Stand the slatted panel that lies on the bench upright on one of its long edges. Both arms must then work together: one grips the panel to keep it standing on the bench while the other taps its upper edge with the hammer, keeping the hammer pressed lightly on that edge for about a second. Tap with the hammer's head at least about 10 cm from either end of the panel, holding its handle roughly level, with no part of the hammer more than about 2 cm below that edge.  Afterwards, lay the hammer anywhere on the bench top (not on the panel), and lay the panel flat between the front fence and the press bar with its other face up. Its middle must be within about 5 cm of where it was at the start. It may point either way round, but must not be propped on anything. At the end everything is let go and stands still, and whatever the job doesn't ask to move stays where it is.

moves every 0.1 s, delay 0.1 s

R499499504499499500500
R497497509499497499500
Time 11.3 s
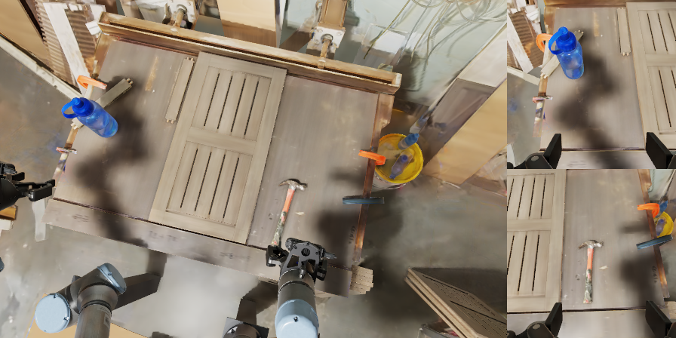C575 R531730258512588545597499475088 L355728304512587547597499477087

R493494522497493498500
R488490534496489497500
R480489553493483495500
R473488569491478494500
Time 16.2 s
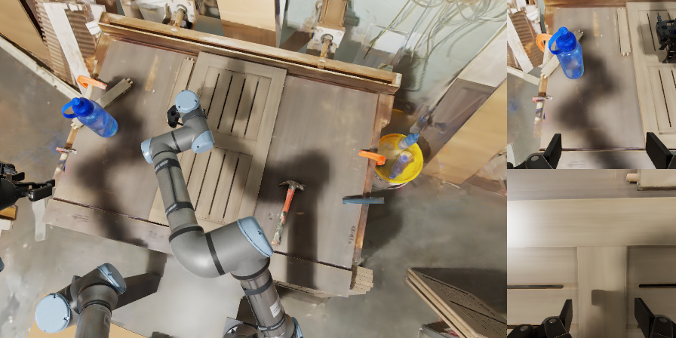C575 R447824370500600500522500597069 L355728304512587547597499477087

R478522504
R486520503
R492517502
R496513501
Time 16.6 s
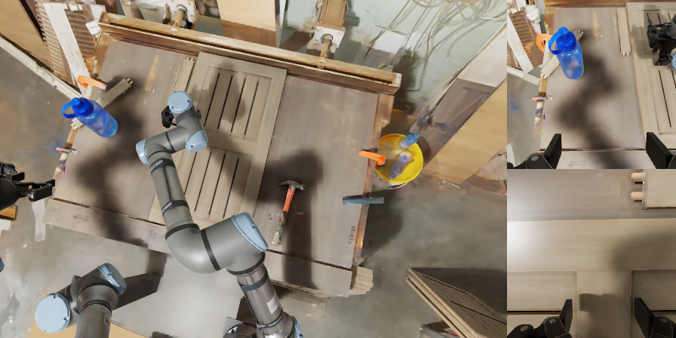C575 R442829371500600500522500597069 L355728304512587547597499477087

R499509500
R500507500
R500505499
R500504499500500500491
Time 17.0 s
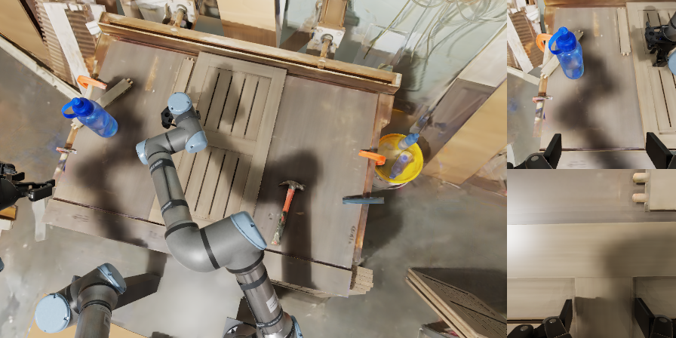C575 R442831371500600500522500597069 L355728304512587547597499477087

R500503499500500500491
R500502499500500500491
hold
hold
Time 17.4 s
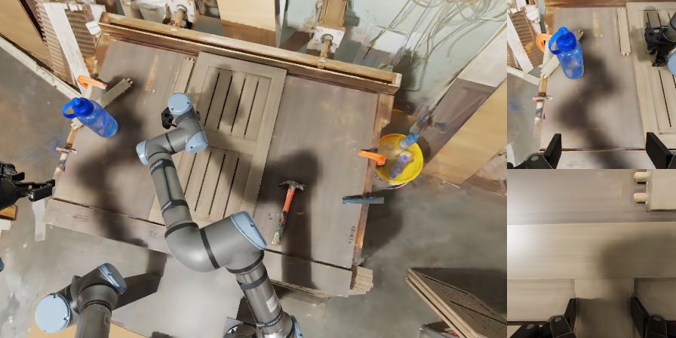C575 R442831371500600500522500597060 L355728304512587547597499477087

hold
hold
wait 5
R500499500500500500460
R500499501500500500460
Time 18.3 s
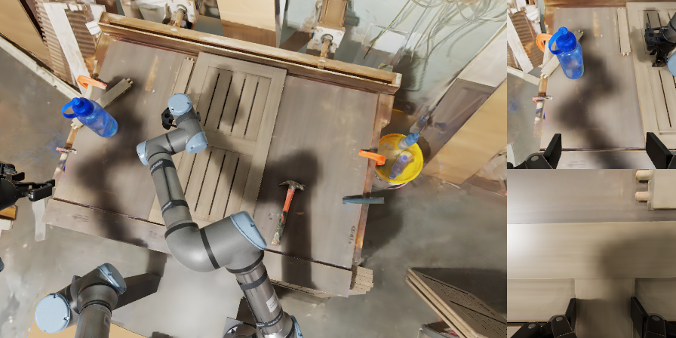C575 R442832371500600500522500597060 L355728304512587547597499477087

R500499501500500500460
hold
R500499501500500500460
R500500501500500500460
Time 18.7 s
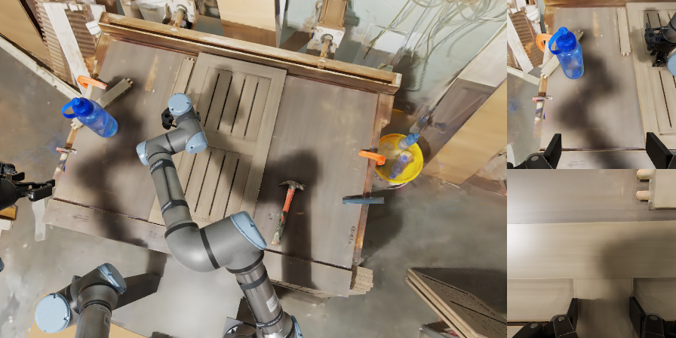C575 R442832370500600500522500597057 L355728304512587547597499477087

R500500501500500500460
hold
hold
hold
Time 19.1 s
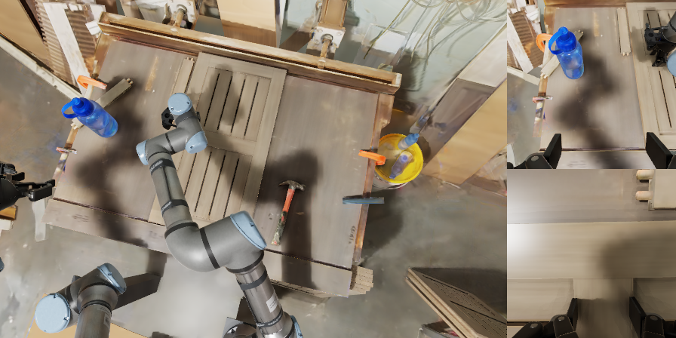C575 R442831371500600500522500597057 L355728304512587547597499477087

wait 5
R500499501
R500497501500500501490
R501494501501500502490
R501491502501500503490
R502486503501500505490 L501499504500500499500
R502481503502500506490 L501498509501500498500
R503474503502500508490 L505496521502499495500
R503471502503500510490 L508493532503498493500
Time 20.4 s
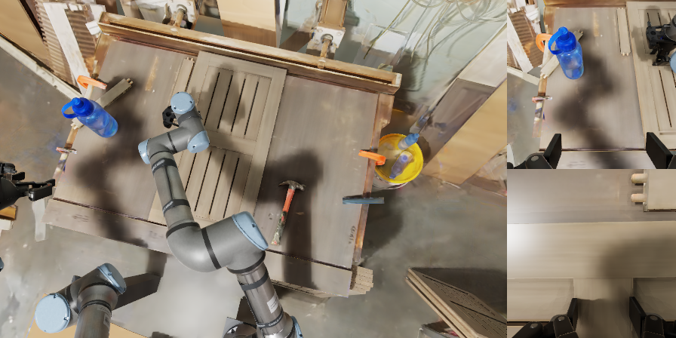C575 R442829371496600500522501597057 L355728305513587548597498477087

R504466501503500511490 L515492549504497489493
R505462500503500513490 L521490563505497486493
R507458499504500514490 L531492576505497482488
R508455498504500515490 L539494585505497479488
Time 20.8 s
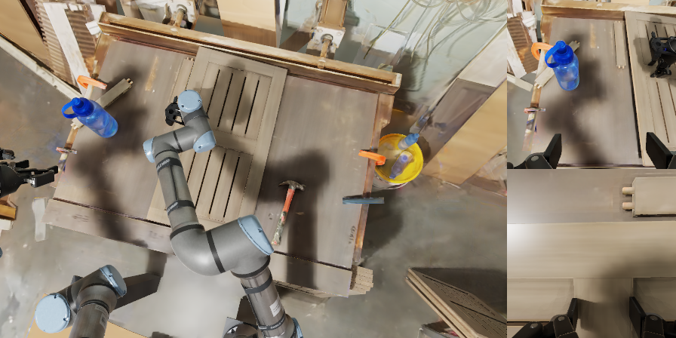C575 R443822372487599503522501597057 L359726317520584551597489479083

R510454497504500516490 L549500589504497477487
R512453497504500516490 L556504589503497476490
R513453497504500516490 L564512585502498475489
R515454496504500516490 L570518580501499475491
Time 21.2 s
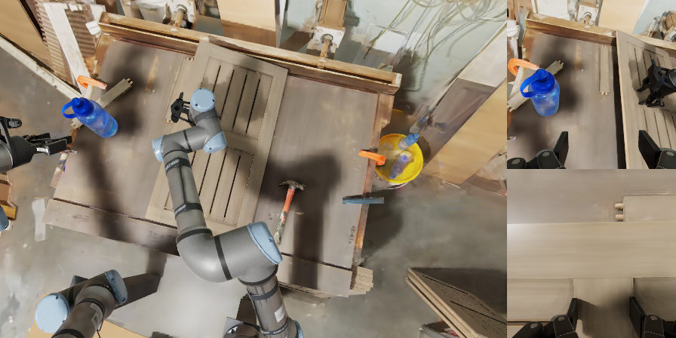C575 R446812371474596505522501597057 L370727339534577554594472481073

R516454496504500516490 L576526572499500474489
R517455495504500516490 L581532566498501475491
R519456495504500516490 L584538557496502475489
R520456495504500517490 L587543550495502476491
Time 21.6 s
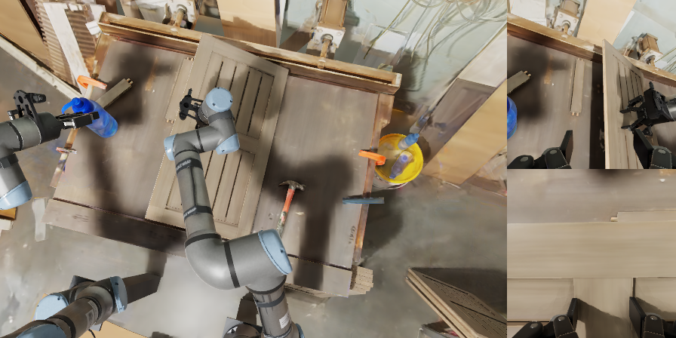C575 R449802370461592508522501597057 L388733356549568554586452482064

R522457495504500517490 L588548540493503476489
R522458494504500516490 L590552533492504477492
R522462494504500515490 L590556524491505478491
R521465494504500514490 L589559517490505479492
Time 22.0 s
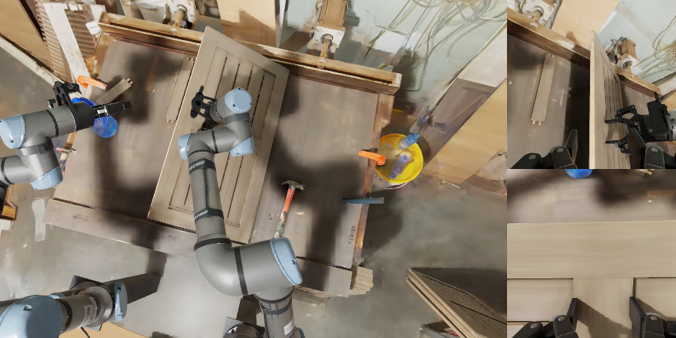C575 R454792369449585511522501598057 L409744366563560549575436483055

R519470495503500512490 L584558511491505482493
R516474496503500510490 L579557506492504485495
R513480496502500508490 L570551503495503490500
R509484497502500506490 L562547502496502493500
